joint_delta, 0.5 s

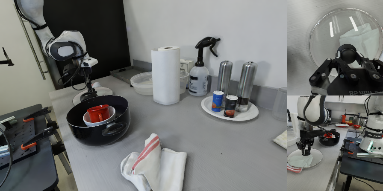R joints 27 26 -3 -140 16 170 23, 453 190 61, 5 8 -100, 26 96 9, 46. Camera 250 -668 387, 51 74 -43, 79 -60 -9

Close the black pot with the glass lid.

R552343437472420370571460
